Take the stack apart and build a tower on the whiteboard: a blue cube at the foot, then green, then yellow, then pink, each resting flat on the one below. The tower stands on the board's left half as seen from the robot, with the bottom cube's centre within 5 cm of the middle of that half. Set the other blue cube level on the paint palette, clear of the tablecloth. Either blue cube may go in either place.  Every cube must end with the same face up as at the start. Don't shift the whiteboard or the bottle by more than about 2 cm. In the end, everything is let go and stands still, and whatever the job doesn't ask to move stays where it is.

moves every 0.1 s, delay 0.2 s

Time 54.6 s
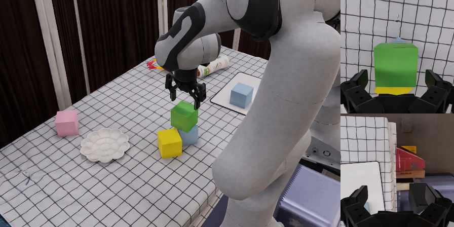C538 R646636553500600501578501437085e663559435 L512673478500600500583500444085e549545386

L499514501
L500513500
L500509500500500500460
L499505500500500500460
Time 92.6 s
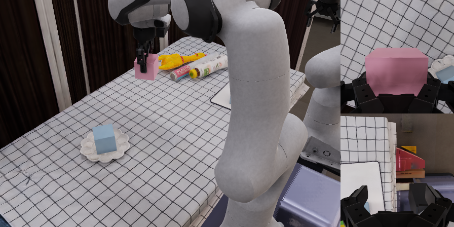C538 R646636553500600501578501437085e663559435 L483649512500600500478501402065e529553405

L533493508500503500490
L533495508500503500490
L533495508500503500490
L533496508499504500490
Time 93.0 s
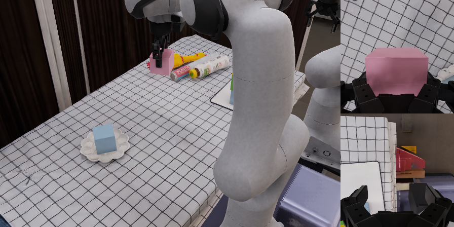C538 R646636553500600501578501437085e663559435 L497647515501600501473501404065e533552404

L532496507499504501490
L532496508500503501490
L532496509500503501490
L532497508500503500490
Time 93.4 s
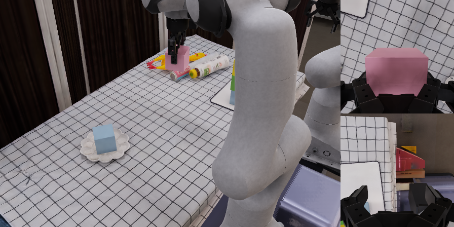C538 R646636553500600501578501437085e663559435 L511645519500600500467500406065e536551405

L532498508499503500490
L532497509499504500490
L533497510500504500490
L532497510500503500490
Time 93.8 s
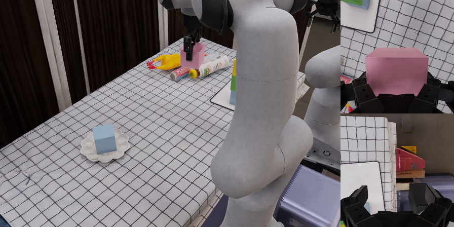C538 R646636553500600501578501437085e663559435 L525644522501600500462500408065e539551406

L531498509500503501490
L532498510500503501490
L532498510499503501490
L532497510499504500490
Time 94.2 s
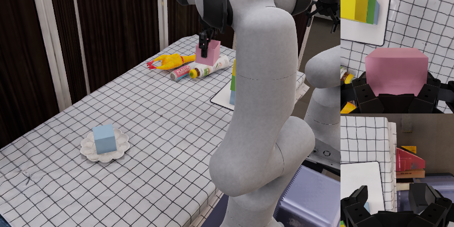C538 R646636553500600501578501437085e663559435 L539643526500600501457501410065e541552408

L532497511499504500490
L532497510500503500490
L532498510500503501490
L532498510500503501490
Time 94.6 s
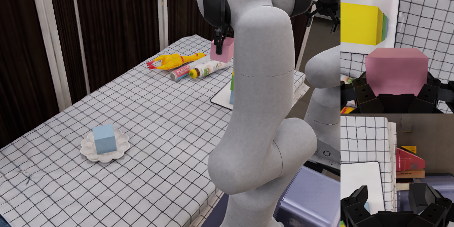C538 R646636553500600501578501437085e663559435 L553643530501600500451501413065e542554412

L532498510499503500490
L518499507
L514500506500502501490
L514501506
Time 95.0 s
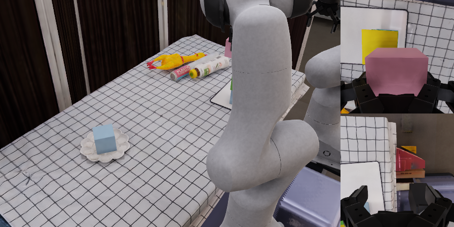C538 R646636553500600501578501437085e663559435 L566642533501600500447501415065e544556416

L521502506500502500490
L516504506500502500490
L507505504499502500490
L506505504
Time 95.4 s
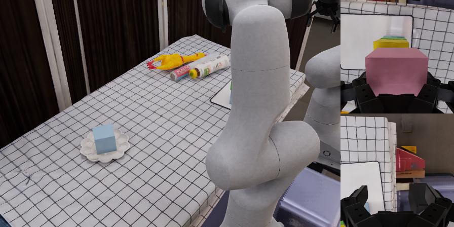C538 R646636553500600501578501437085e663559435 L573643535501600501445501417065e545557418

L507504503500502501490
L503502502
L500503501
L499506502
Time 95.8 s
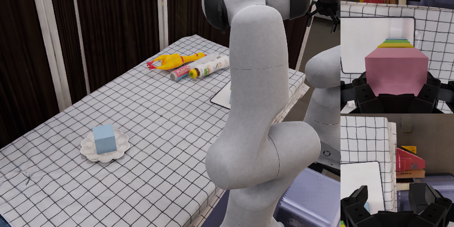C538 R646636553500600501578501437085e663559435 L575644535500600500442500418065e545559420

L499509502
L500509501
L499504501
hold
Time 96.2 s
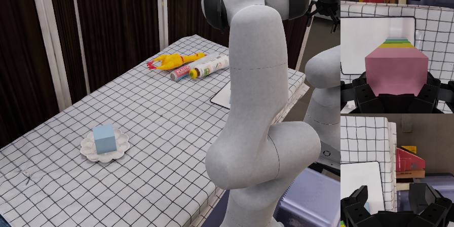C538 R646636553500600501578501437085e663559435 L575647536500600500442500418065e545559421

hold
hold
hold
hold
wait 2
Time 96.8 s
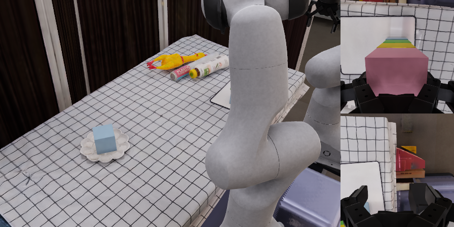C538 R646636553500600501578501437085e663559435 L575647536500600500443500418065e545559421

L500500500500500500520
L500500500500500500520
L500500500500500500520
L500500500500500500514
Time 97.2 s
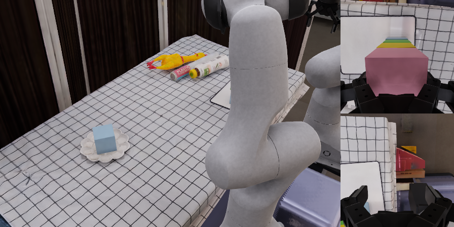C538 R646636553500600501578501437085e663559435 L575647536500600500443500418071e545559421

L500489500500500500505
L500478500
L500461499
L501453498
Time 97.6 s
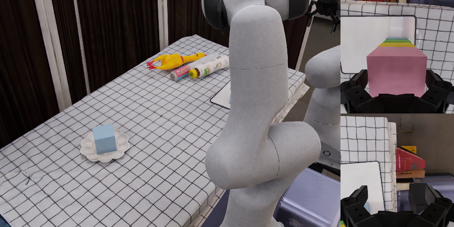C538 R646636553500600501578501437085e663559435 L575644536500600501443500418085e545559420

L501456498
L501462499
L501482499
L501494499
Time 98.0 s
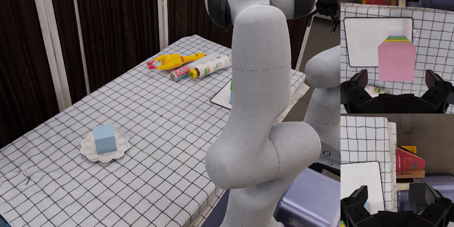C538 R646636553500600501578501437085e663559435 L575626536499600501443500418085e546557418

L501503499
hold
hold
hold
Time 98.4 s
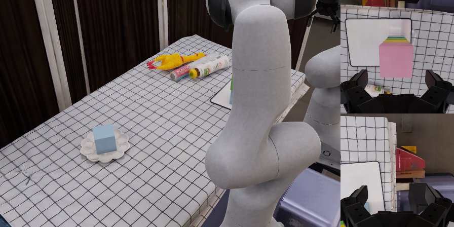C538 R646636553500600501578501437085e663559435 L575624536499600500443500418085e547557418

hold
hold
hold
hold
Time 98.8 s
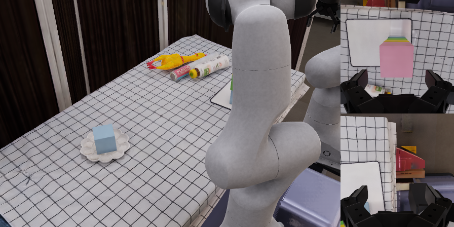C538 R646636553500600501578501437085e663559435 L575624536500600500443500418085e546557418

hold
hold
hold
hold
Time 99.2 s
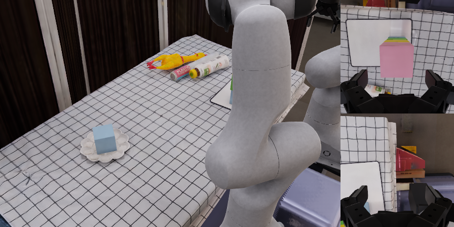C538 R646636553500600501578501437085e663559435 L575624536500600500443500418085e546557418

hold
hold
hold
hold
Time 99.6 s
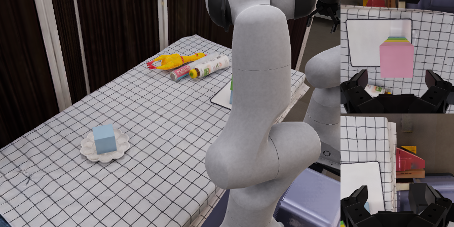C538 R646636553500600501578501437085e663559435 L575624536500600500443500418085e546557418

done
